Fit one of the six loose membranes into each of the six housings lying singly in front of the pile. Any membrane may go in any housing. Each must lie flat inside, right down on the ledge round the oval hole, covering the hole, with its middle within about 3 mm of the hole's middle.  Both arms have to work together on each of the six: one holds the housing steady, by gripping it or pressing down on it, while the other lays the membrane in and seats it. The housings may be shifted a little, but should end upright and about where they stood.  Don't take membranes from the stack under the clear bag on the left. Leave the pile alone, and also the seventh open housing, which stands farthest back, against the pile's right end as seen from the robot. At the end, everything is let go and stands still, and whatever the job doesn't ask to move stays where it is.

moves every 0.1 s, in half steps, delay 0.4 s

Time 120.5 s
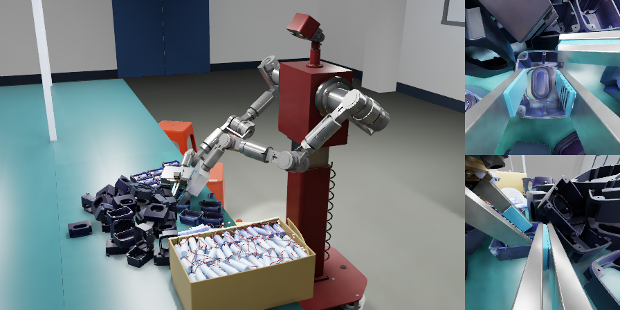C520 R438701678486522404401500515000e500657781 L445706673442582498497500600036e543650641

L500498500500498500484
L499500502500500500494
hold
L500500500
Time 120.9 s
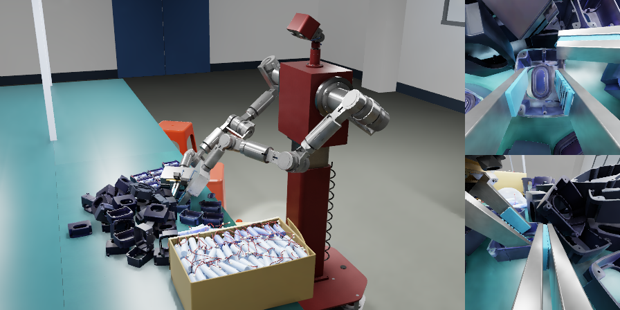C520 R438701677486523404401499515000e499656780 L445706673443582498497500600030e543650641

L501498498
L501496498
L501496498
L501496498
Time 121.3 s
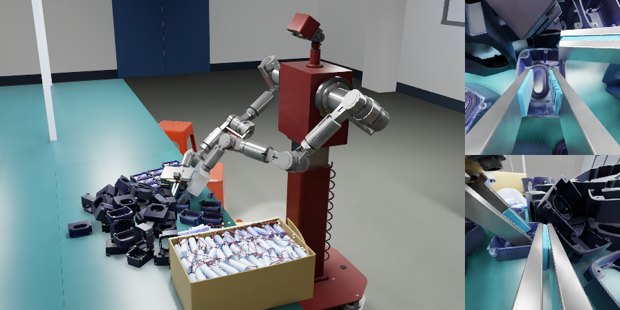C520 R438701677486522404401500515000e499656780 L445706673443582497496501600020e543650641

hold
hold
hold
hold
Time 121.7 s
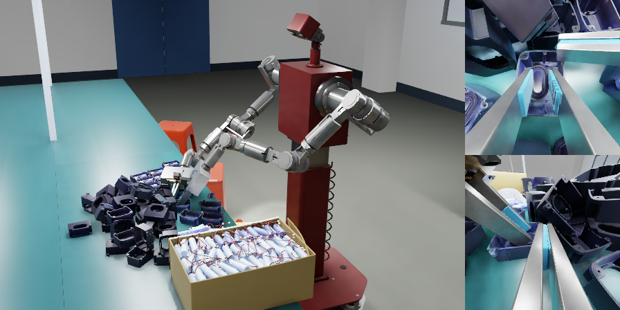C520 R438701677486522404401500515000e499656780 L445705673442582498496500600020e543650641

hold
L499498504500500500480
R502502501 L496498505500500500480
Re494492494 L496498505
Re493490491 L496498505
R500502500e492492493 L497500508
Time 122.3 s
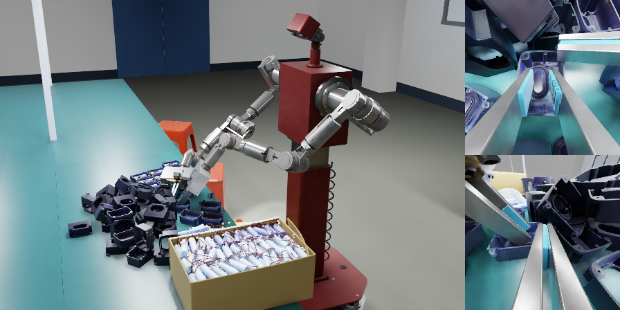C520 R438701677486522404401500515000e499656780 L445705673442582498496500600011e543650641

R502504501e491494497 L498500506
R502504501 L496498505
Re492494497
L499500502
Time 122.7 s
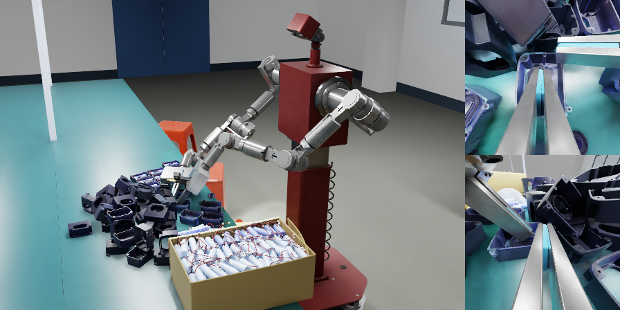C520 R438701677486522404401500515000e500656779 L445705673443582497496501600000e543649642

L501500504
L500498506
L501498504
L501500504
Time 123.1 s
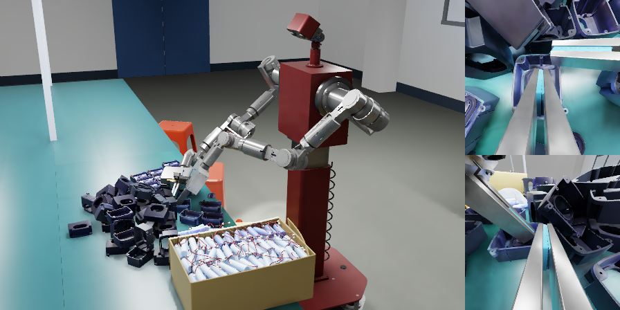C520 R438701677486522403401499514000e499655779 L444705674443582497496501600000e542648643

L501500504
L500500506
L498498506
hold
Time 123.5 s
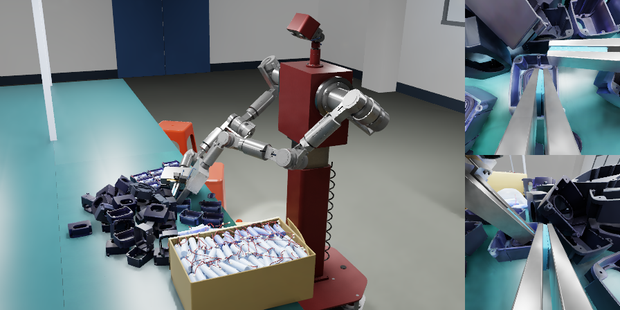C520 R438701677486522403401500514000e499655779 L444705675443582497496500600000e542648643

hold
hold
hold
hold
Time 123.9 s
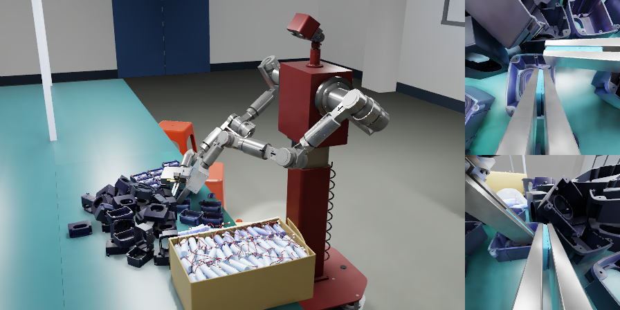C520 R438701677486522403401500515000e499655779 L444705676443582497496501600000e542648644

R502500501e496492492 L503506503
R502502501e499496496 L506514506
R502504501e496500501 L504514506
L501510503
L501508498
L503510497
L503510497
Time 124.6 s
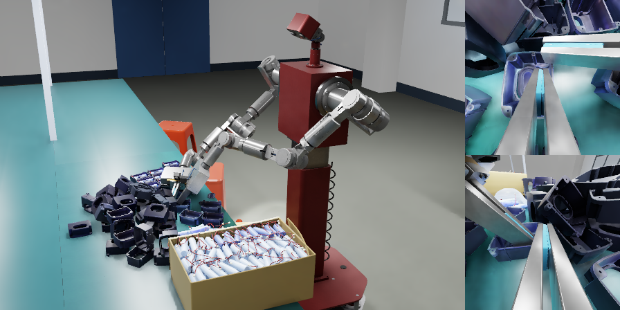C520 R438701677486522403401500515000e500655778 L445706677443582497496501600000e542648644

L505508498
L506506494
L505506491
L505506491
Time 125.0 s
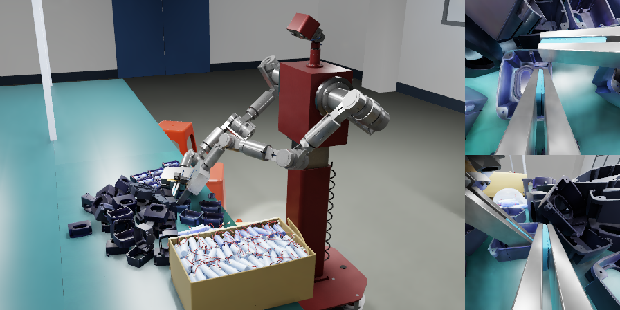C520 R438701677486522403401500515000e500655778 L444707677442582497496501600000e543649645

L506506489
L503502486
L498498487
L496494492
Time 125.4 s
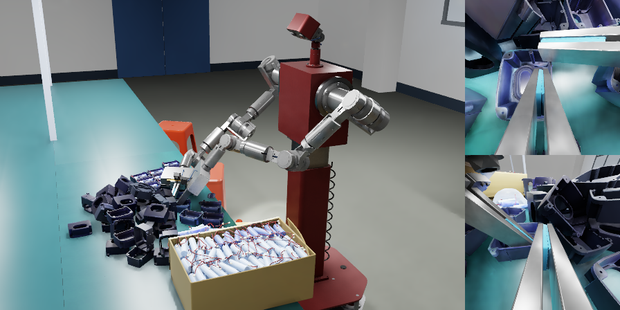C520 R438701677486522403401500515000e500655778 L445707677441581498497500600000e543650643

L494490498
R497494501 L501486496
R494486504 L509482499
R496492505 L507484498500502500524
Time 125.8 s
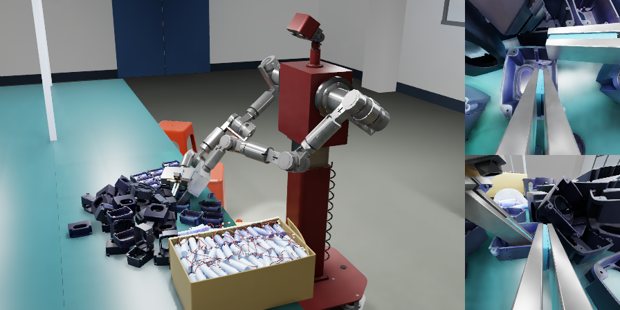C520 R438701677486522403401500514000e500655778 L445707675442581499497499600000e544651642

R499496502 L501490496500502500524
R501496498 L499490497500500500510
R500496500 L498490499
R500494500 L500492500
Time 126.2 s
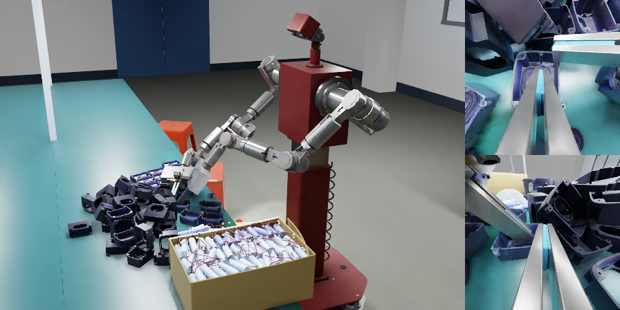C520 R438700677486522403401500514000e500656781 L446704674442582498496500600007e543650641

R500496500 L500494500
R500496500 L498494499
hold
L500496500
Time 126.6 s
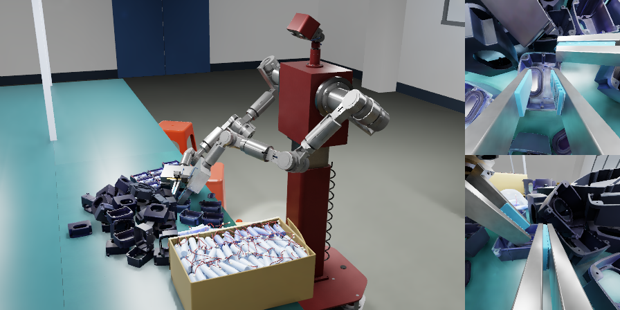C520 R438699677486522404401500514000e500657782 L446703673443582498496500600024e543650640

L499496502
R500496500 L499496502
L501496503
L501496503
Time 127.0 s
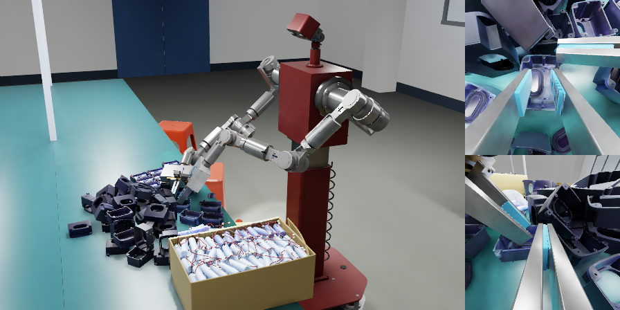C520 R438699678486522404401500514000e500658783 L446702673442582498496500600024e543649640

L499494502
R500498500 L500494500
R500496500 L499496502
hold
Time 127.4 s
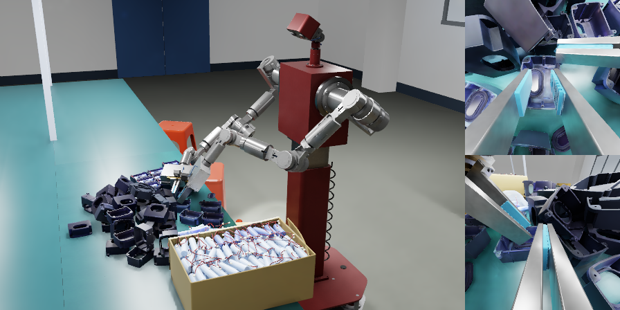C520 R439698677486522403401500514000e500658783 L446701673443582497496500600024e543649640

L500496500500500500518
L500496500500500500518
L500496500500500500506
hold
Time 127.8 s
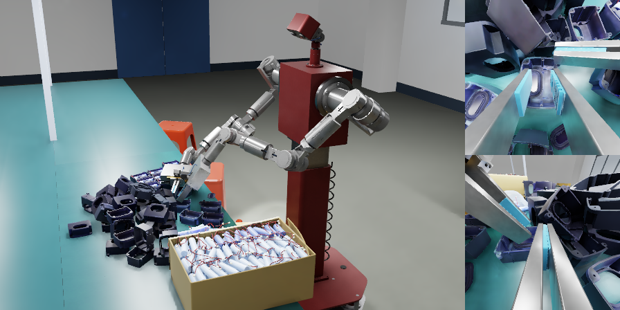C520 R438698678486522403401500514000e500658784 L446700673442582498496500600024e542649641

hold
hold
hold
hold
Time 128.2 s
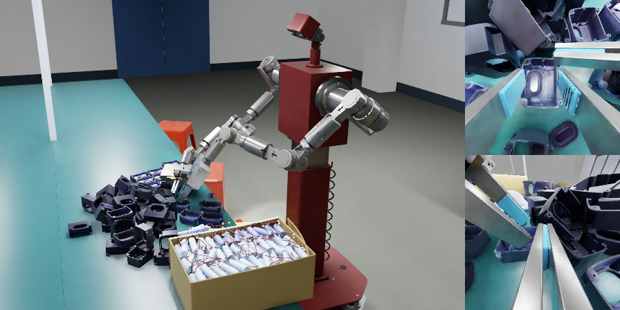C520 R438698678486522403401500514000e500658784 L446700673442582498496500600042e542649640

R504496506500496500500 L510496508500510500500
R509492510502494501500 L518494515500522500500
R511494512504494501500 L519498517500526500500
R510500514504492501500 L519500519500526500500
R508502513502494501500 L515500518500522500500
R507498511502494501500 L515500518500522500500
R507496511504494499500 L518500521500526500500
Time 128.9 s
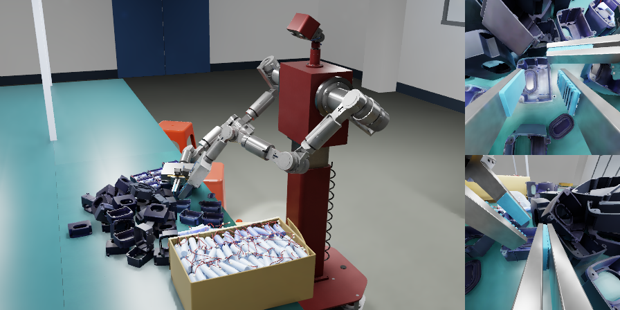C520 R440697678488523403401500512000e499658786 L447698676442581503505500600042e543650638

R507498511504494499500 L516500516501522498500e508510494
R506500513504494501500 L514498515501522498500e507510498
R510500514502492501500 L516496521500526500500
R507500511 L514498515500520500500
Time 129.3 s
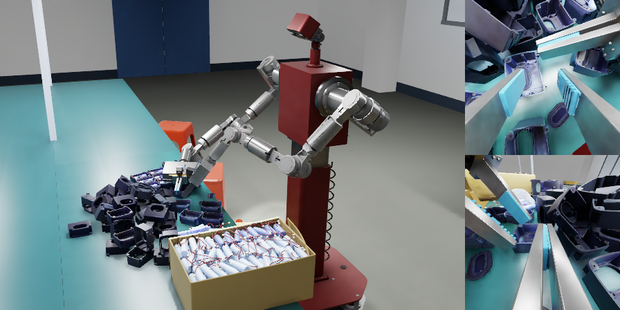C520 R442697681493525403400499507000e498659789 L451698679444582512523501597042e544651634

R507500509502496501500 L514500515500520500500
R509500512504494501500 L518498521500526500500
R507500511504494501500 L516498516502522501500
R509502512504494499500 L516500516502522501500
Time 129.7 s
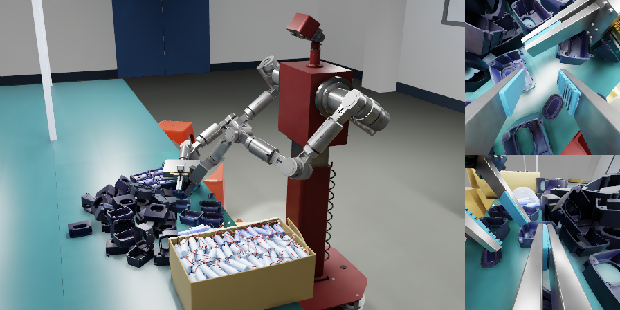C520 R444697684498527404400500502000e496658792 L455698684448582524542501591042e546652631

R510500514504492499500 L519502519500528500500e501500498
R507500511502494501500 L514502514501522498500e501500504
R507500511502494501500 L514498514501520498500
R508500513502494501500 L518500521500526500500
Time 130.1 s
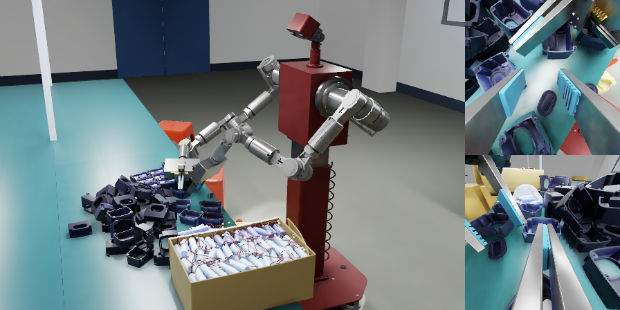C520 R445697686502529404400499498000e495657794 L458698688453582532557501582042e546652629

R507500511502494501500 L515498518500522500500
R507500509503494499500 L516498516500520500500
R509500512504494501500 L516496521500524500500
R509500512504494501500 L512496519501522498500
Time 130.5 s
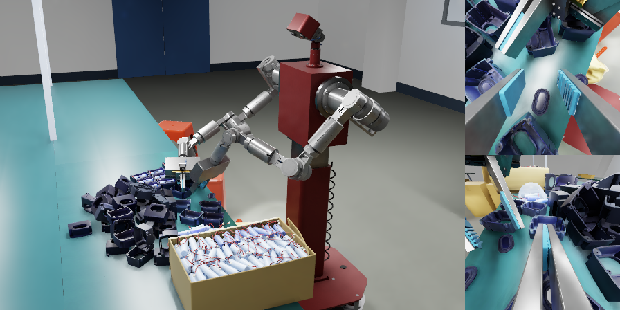C520 R447697688506531405400499493000e494656795 L462698691460582541572500570042e545651628

R508500513503494499500 L515496518500522500500
R509500512502494501500 L519498519500526500500
R507500511504494501500 L516500516501522498500
R507500511502494501500 L514498515502518501500
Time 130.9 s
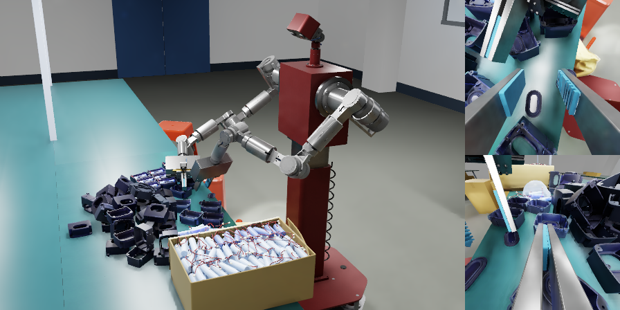C520 R449697691511533406401499488000e493656796 L465698695468582547583501556042e543648628

R505500510502494501500 L516498516500520500500
R505502510 L514498514500520500500
R504500508502496501500 L511496512500514500500
R504500508 L509500512501512498500
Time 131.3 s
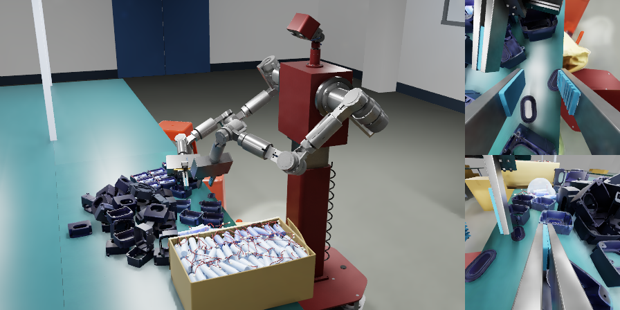C520 R451697693515535408401499484000e492655797 L468697699476582552591501541042e541645629

R508502507503496499500 L509500512500514500500
R506500506 L509498512500514500500
R504500506502496501500 L509500510500512500500
R504500506 L507500509500510500500
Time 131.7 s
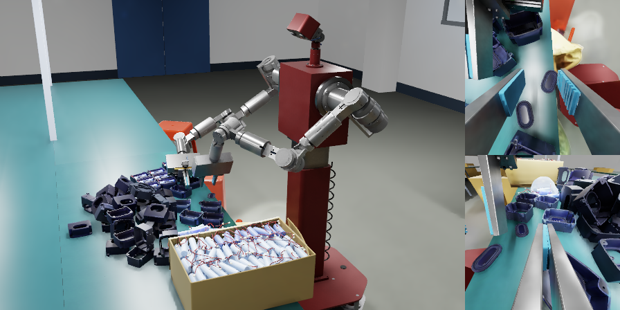C520 R451698695517537409402499481000e491654798 L471697702483582554596500529042e540643630

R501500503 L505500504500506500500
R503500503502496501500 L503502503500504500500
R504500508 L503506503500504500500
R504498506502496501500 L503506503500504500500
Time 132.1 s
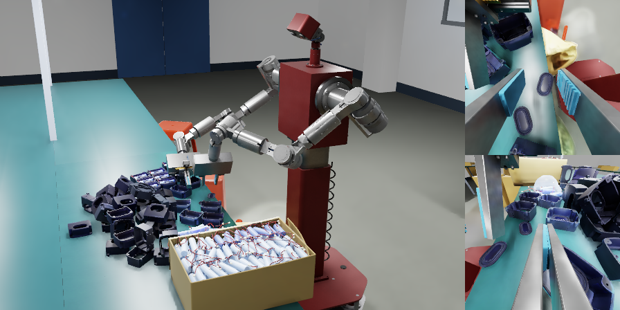C520 R453698697520538410402499478000e491653798 L473697704488582556598500520042e538641632

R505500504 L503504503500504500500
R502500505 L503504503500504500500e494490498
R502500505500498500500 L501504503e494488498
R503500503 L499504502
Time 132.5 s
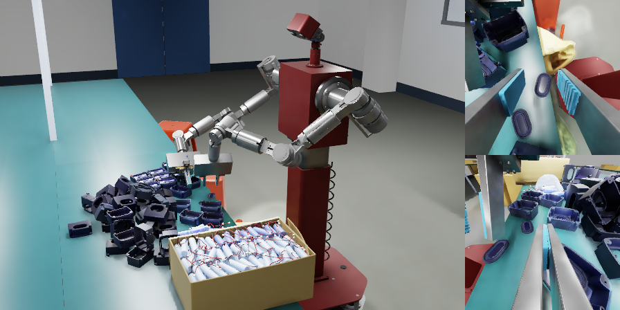C520 R453697697521539410403499476000e490653798 L474698704490582556599500516042e538640633

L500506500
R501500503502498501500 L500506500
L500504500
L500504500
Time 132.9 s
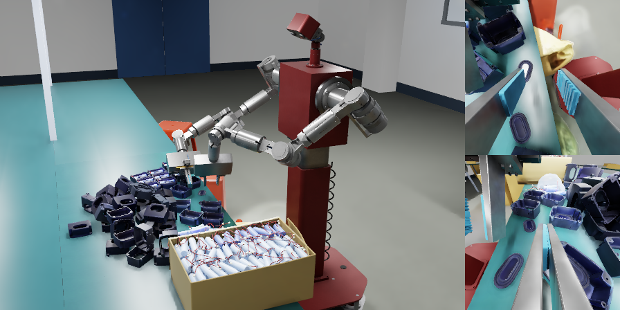C520 R454698699523539411403499475000e490652799 L474699705492582556599500514042e537639633

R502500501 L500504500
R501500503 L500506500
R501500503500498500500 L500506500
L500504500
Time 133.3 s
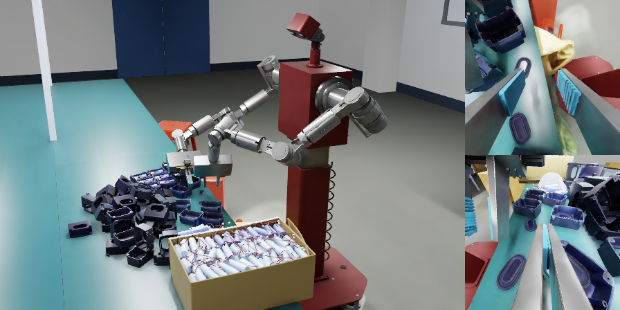C520 R454698699524540411404499474000e490652799 L474700705492582556599500514042e537639633

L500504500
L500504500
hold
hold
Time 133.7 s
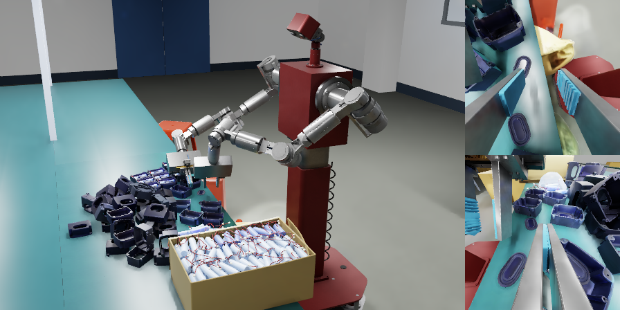C520 R454698700524540412404500474000e490652799 L474701705492582556599500514042e537639633

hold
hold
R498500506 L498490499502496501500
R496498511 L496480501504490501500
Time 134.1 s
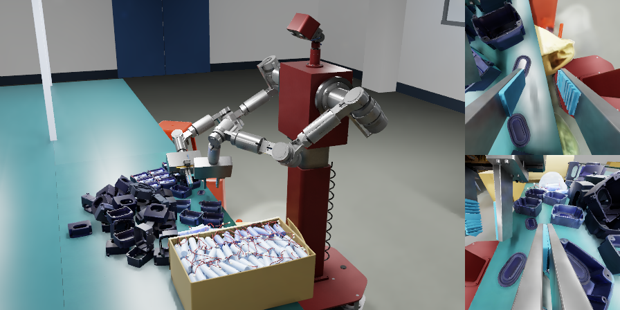C520 R454698700524540412404500473000e489652799 L474701705492582556599500514042e538640633

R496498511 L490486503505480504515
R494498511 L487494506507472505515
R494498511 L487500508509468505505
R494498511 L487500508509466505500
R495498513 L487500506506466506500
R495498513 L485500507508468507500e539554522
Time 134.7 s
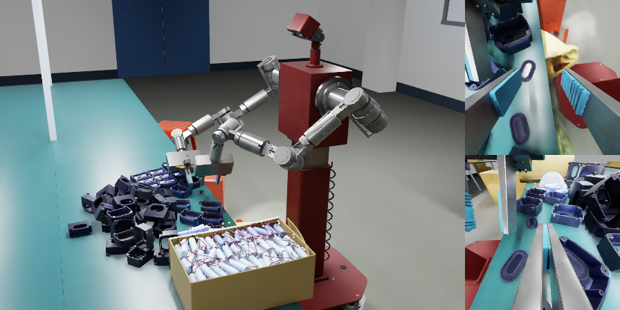C520 R454698701525540412404500473000e489652799 L473698706486581557597501522052e539642631

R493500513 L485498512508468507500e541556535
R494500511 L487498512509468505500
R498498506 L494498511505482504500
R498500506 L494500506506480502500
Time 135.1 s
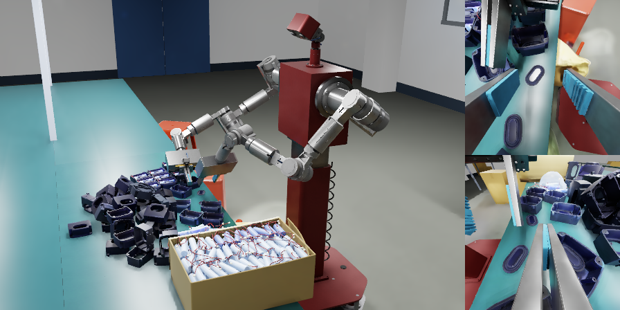C520 R453698704525541412404500473000e489652801 L469697708466576556587503549057e546652629

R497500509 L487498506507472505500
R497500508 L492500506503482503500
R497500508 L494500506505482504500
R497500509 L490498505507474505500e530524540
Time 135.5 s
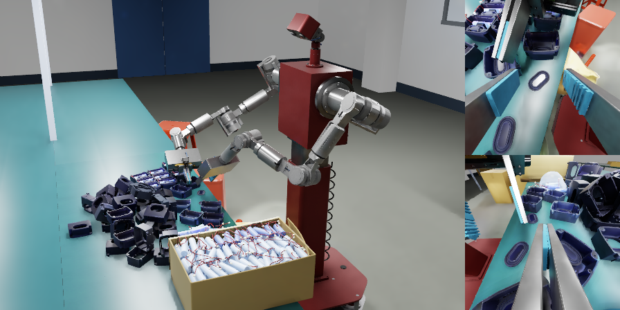C520 R452697706525541412404499472000e488651801 L466697709453572551575503566057e553661634

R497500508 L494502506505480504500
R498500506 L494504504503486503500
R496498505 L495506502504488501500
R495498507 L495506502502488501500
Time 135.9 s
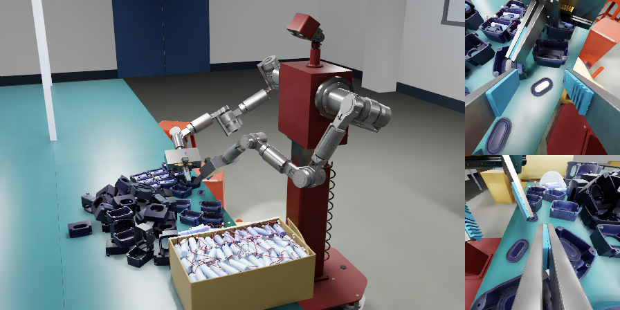C520 R452698707525541412404500472000e488651802 L464697710442568545563502578057e558665640

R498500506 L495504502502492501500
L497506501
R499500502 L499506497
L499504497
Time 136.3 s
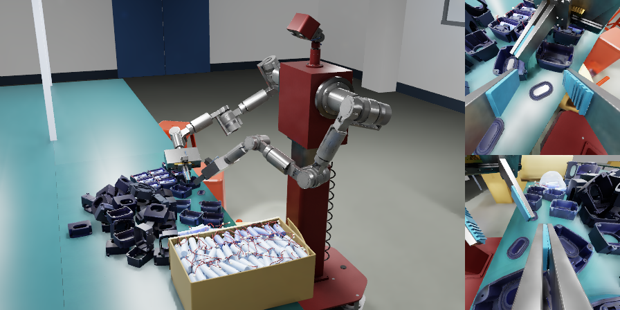C520 R451697709525541412404500472000e488651803 L463697711436565540554501584057e562668645

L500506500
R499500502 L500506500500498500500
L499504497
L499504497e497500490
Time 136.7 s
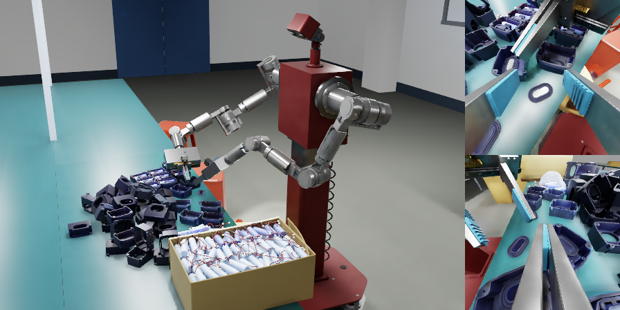C520 R451697709525541412404500472000e488651803 L462698712435565539552501585057e563669647

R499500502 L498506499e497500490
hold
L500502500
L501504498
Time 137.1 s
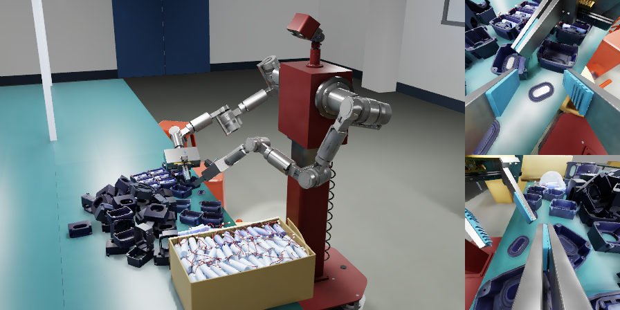C520 R451697709525541412404500472000e488651803 L462699711434565539551500586057e563669647

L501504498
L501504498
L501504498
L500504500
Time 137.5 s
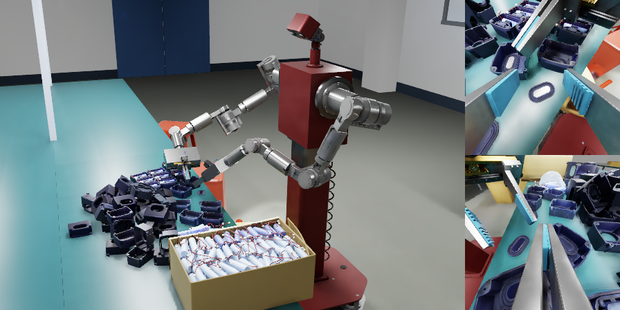C520 R451697710525541412404500472000e488651803 L462700711434565539551500586057e563669646

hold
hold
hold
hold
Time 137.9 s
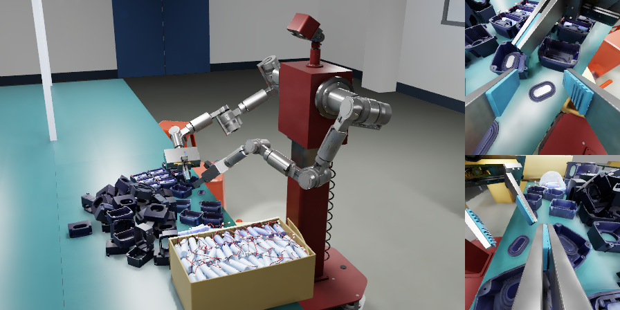C520 R451697710525541412404500472000e488651803 L462700711434565539551501586057e563669646

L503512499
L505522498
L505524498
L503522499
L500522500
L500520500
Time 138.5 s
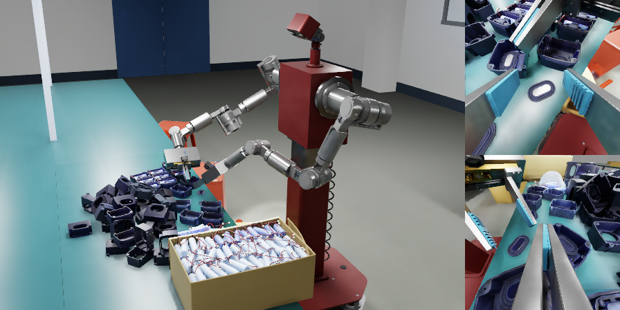C520 R451697710525541412404500472000e488651803 L462702711434564539551500586057e564669646

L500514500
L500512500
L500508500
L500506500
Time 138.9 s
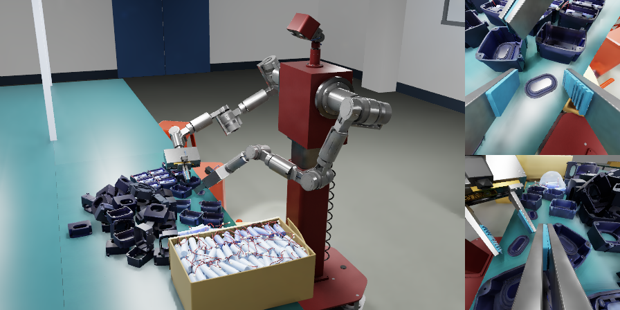C520 R451697710525541412404500472000e488651803 L463706711434565539551500586057e565670646

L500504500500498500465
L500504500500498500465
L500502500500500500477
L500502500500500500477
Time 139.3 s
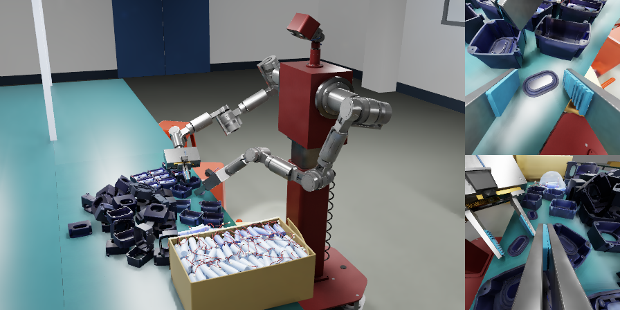C520 R451697710525541412404500472000e488651803 L463709711434565539551500586057e566671646

L499498502500500500477
L499492504
L501488503500498500490
L504486501500496500490
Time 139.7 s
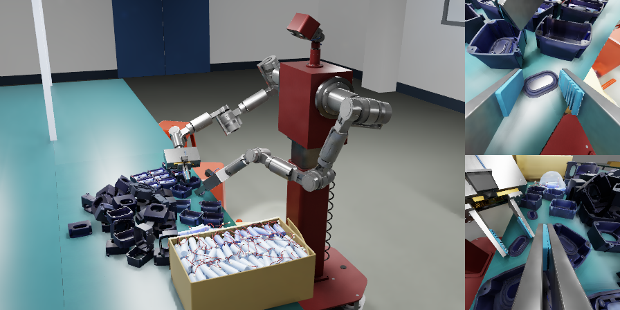C520 R451697710525541412404500472000e488651803 L462709711434564539551501586046e566671646

L505490487500484500490
L507496475500474500490
L505500485500484500490
L505502485500482500490
L507502479500474500490
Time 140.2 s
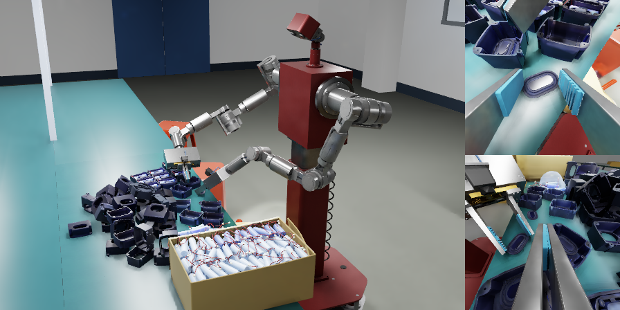C520 R451697710525541412404500472000e488651803 L463708710433565536547501588046e567671648

L508502484500478500490
L507500486500478500490e510502514
L508500484500474500490e507500515
L507498487499480502490
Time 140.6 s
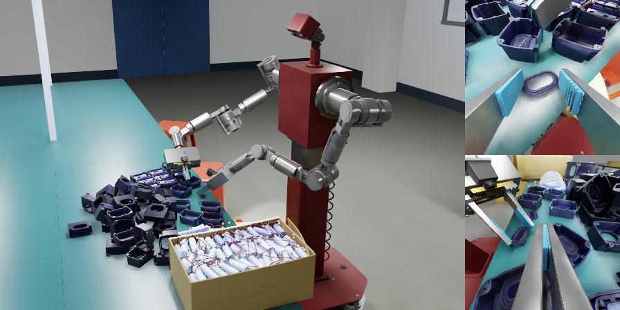C520 R451697710525541412404500472000e488651803 L464707706428564524532500595046e572673653

L505504491499488502490
L505510493500490500490
L501508496500494500490
L499506497
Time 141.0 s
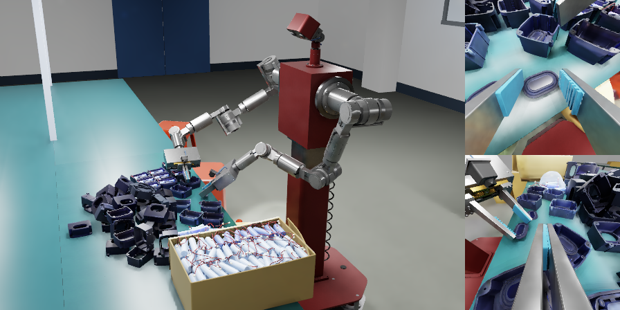C520 R451697710525541412404500472000e488651803 L465707702424564512515500599046e575673658

L499506496e493500485
L499504496500500500514e491500484
L499502497498500499513
L499498502500500500505
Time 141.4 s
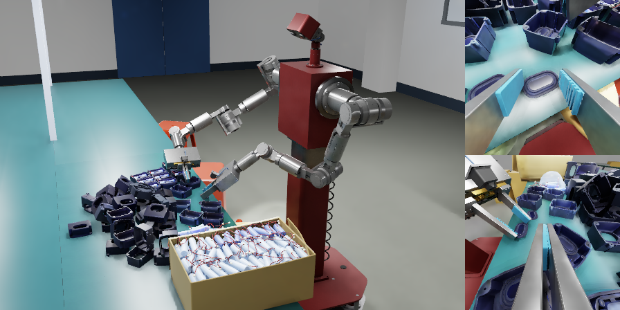C520 R451697710525541412404500472000e488651803 L466709701423564507509500600046e576673659

L499494504
L499488504500502500500
L501484503498506499500
L500490500497518497500
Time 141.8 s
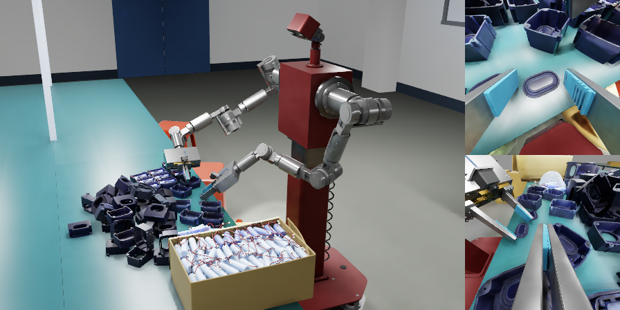C520 R451697710525541412404500472000e488651803 L466709701423564507509500600059e575673658

L498496499498526495500
L497498497496530494484
L497498501496534494484
L499498502496534492493
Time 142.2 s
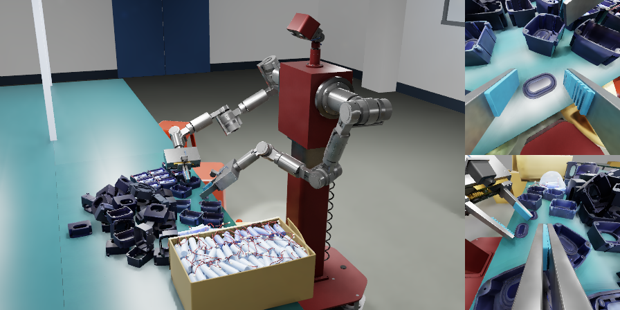C520 R451697710525541412404500472000e488651803 L466707702424565510513501599058e574673656

L500498500496534492500
L497496501496534494500
L497498501494534494500
L499498502494536494500e463472472
